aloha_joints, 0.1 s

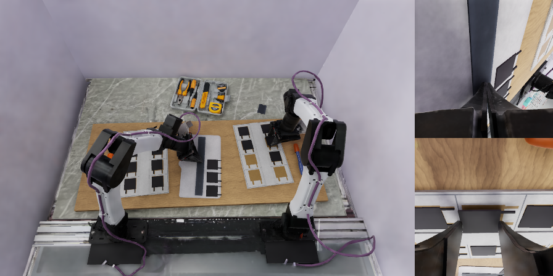R joints -4 116 85 -60 0 78, 369 -298 41, -1 0 -100, -99 -13 1, 43. L joints -28 109 58 -9 36 -43, 280 17 33, 8 -71 -70, 4 -70 72, 0. Camera -164 10 964, 50 -2 -86, -1 -100 2
[-0.494, 1.902, 1.010, -0.158, 0.622, -0.744, 0.00, -0.067, 2.024, 1.485, -1.049, 0.002, 1.367, 0.49]

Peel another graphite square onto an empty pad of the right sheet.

[-0.494, 1.912, 1.012, -0.184, 0.597, -0.751, 0.00, -0.068, 2.021, 1.461, -1.028, 0.011, 1.362, 0.38]
